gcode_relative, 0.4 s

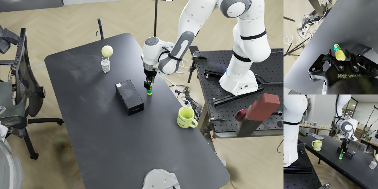R 499 -23 79, -1 0 -100, 48 88 0, 56. Camera 621 921 1206, -5 -61 -79, -100 7 0

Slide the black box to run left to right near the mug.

G91 G1 X6.5 Y-2.2 Z50.6 A0.2 B0.3 C-1.0 S73.7
